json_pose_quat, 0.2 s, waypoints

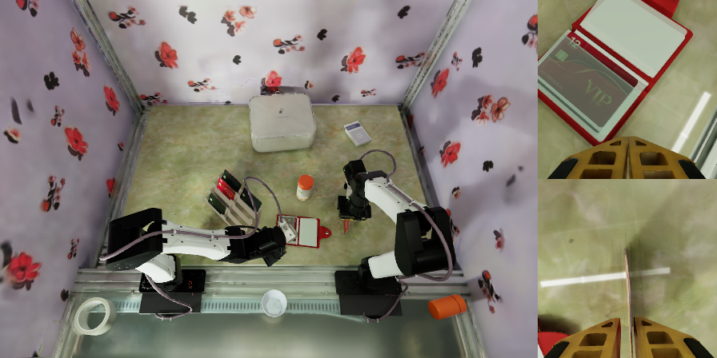R 207 -261 47, 0 3 -100, -11 -99 -3, 6. L 109 -33 57, 34 -52 -79, -84 -54 -1, 0. Camera -182 1 977, 50 1 -87, 1 -100 0
{"right": {"position": [0.207, -0.261, 0.047], "rotation": [0.014, -0.998, 0.054, 0.001], "gripper": 0.006}, "left": {"position": [0.109, -0.033, 0.057], "rotation": [0.152, 0.827, -0.457, 0.290], "gripper": 0.000}}

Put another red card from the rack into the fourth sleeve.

{"right": {"position": [0.207, -0.261, 0.048], "rotation": [0.015, -0.998, 0.054, 0.003], "gripper": 0.000}, "left": {"position": [0.110, -0.034, 0.058], "rotation": [0.153, 0.827, -0.455, 0.291]}}
